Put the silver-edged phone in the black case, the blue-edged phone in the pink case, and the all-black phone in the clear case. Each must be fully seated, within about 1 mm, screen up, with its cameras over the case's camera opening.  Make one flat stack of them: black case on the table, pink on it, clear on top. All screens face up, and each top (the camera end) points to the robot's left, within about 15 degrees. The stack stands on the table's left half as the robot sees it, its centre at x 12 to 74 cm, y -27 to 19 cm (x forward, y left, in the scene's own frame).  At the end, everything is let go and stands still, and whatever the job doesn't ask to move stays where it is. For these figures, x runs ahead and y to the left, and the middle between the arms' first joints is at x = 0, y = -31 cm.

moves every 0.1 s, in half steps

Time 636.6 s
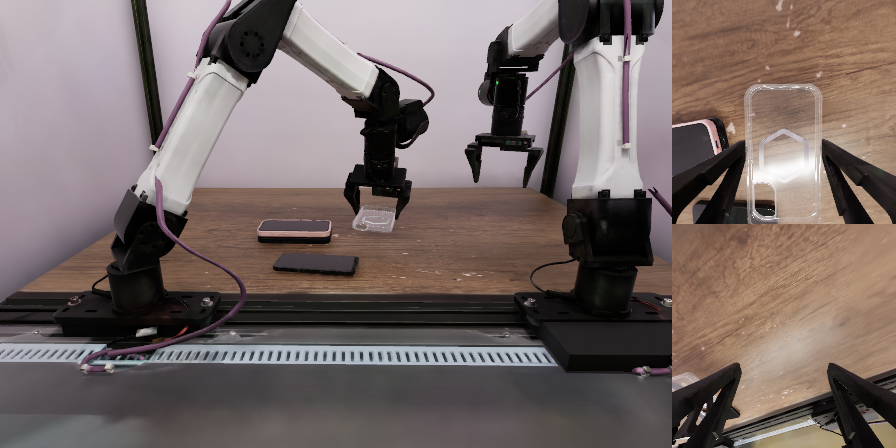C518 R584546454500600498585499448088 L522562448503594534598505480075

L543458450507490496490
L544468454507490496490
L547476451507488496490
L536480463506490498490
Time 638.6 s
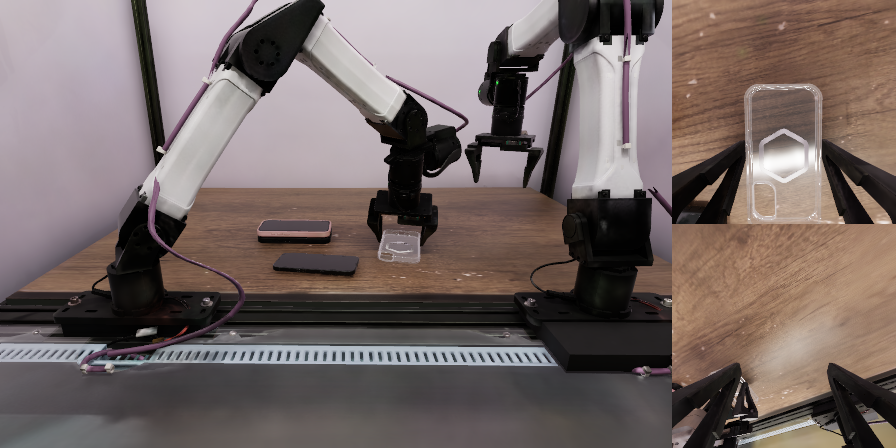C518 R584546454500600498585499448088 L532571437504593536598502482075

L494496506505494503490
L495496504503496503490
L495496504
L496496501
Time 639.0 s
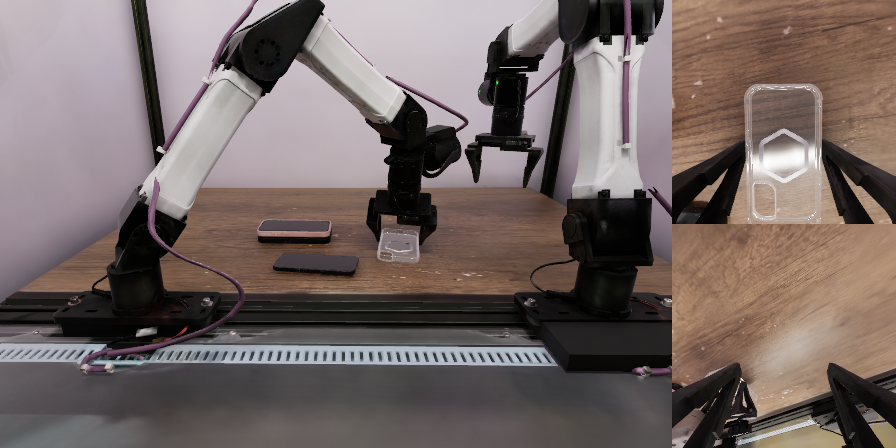C518 R584546454500600498585499448088 L531571438503593538599503484075

L498496501
hold
hold
L503496501
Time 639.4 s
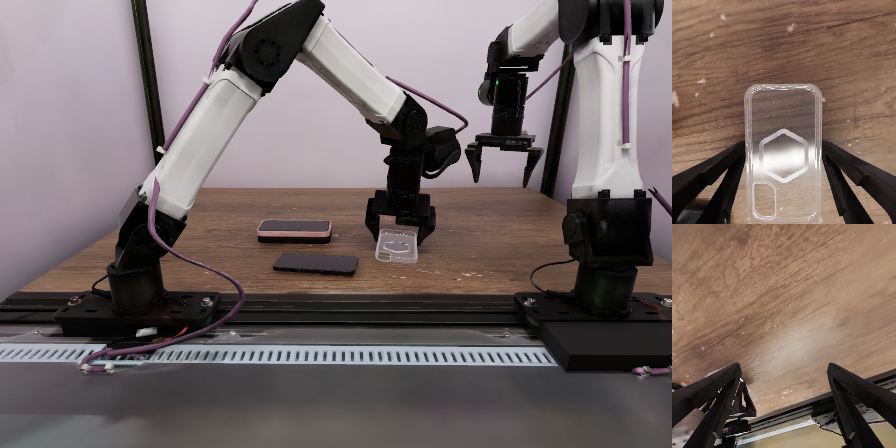C518 R584546454500600498585499448088 L530571438502593537599504484075

L505494503
L507494502
L507496502
hold
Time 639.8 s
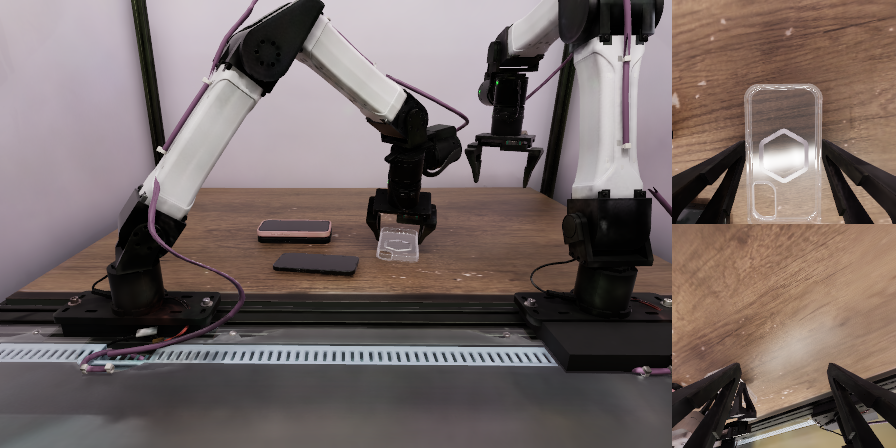C518 R584546454500600498585499448088 L531571438502593538599504484075

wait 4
L500504500
L500508500
L500514500
L502518499497500499490
L501516497
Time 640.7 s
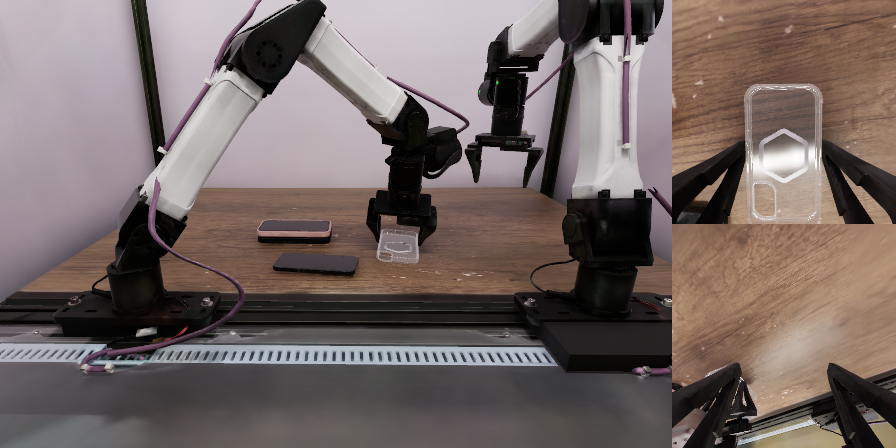C518 R584546454500600498585499448088 L531571438502593538599504484075

L501512497
L501506497499500496514
L501506497499500496514
L501506497499500496512
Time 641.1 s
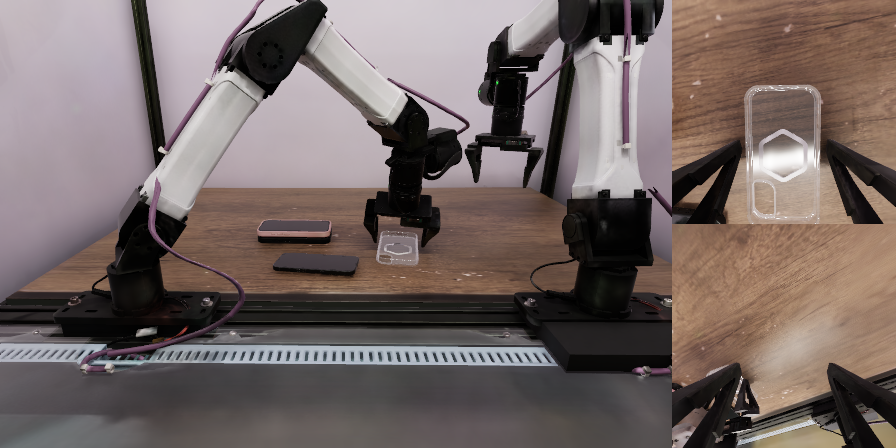C518 R584546454500600498585499448088 L531572439502593538599504484087

L501508496
L498508494
L496508495
L496504495
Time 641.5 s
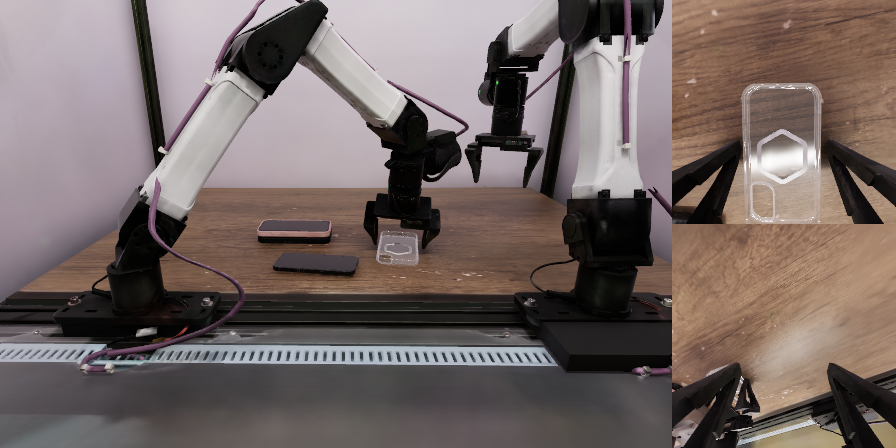C518 R584546454500600498585499448088 L531573438503593537599503484087

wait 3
L497490497
L497482499
L497472497
L497462497
L495434497
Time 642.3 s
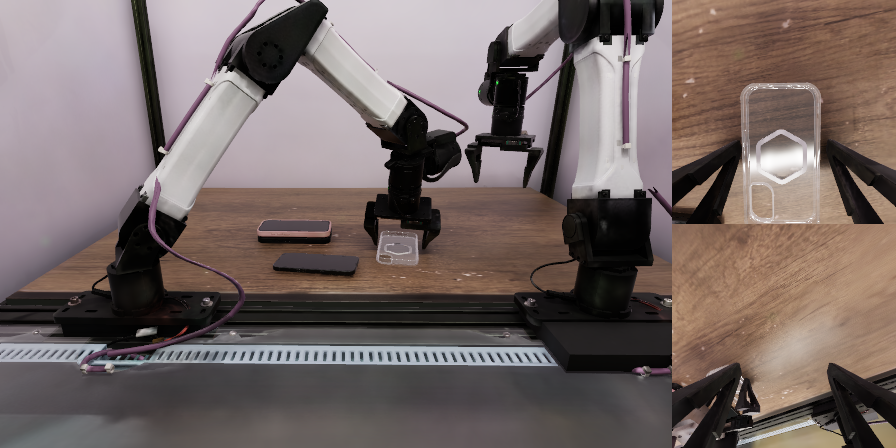C518 R584546454500600498585499448088 L531573438503593537599503484087

L496404499
L473396507497500499500
L451396518496498495500
L429408521494498496500
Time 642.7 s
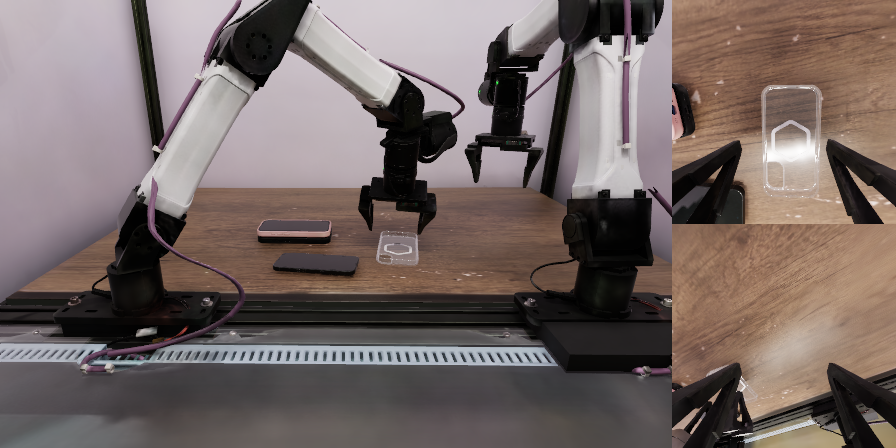C518 R584546454500600498585499448088 L529565438502594534599504485087

R482502491500492500500 L410434521492500501500
R467504483501486502500 L406458514489502504500
R452504476501480502500 L406470509485504505500
R457502478503482501500 L436474504490506503500
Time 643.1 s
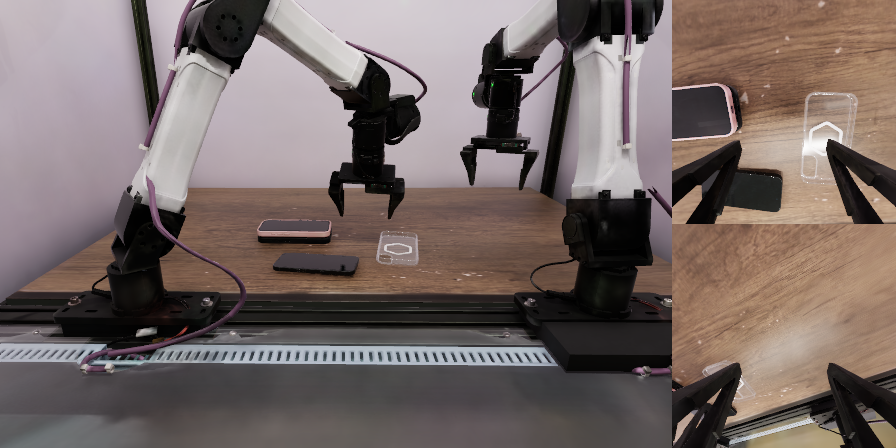C518 R580547452501600497588498452088 L513559442500596528599503489087

R446500475503478501500 L437470506490506501500
R436502470503474503500 L433468507491506499500
R423506462501468502500 L416466508489506499500
R438504470501474502500 L434468509492504501500
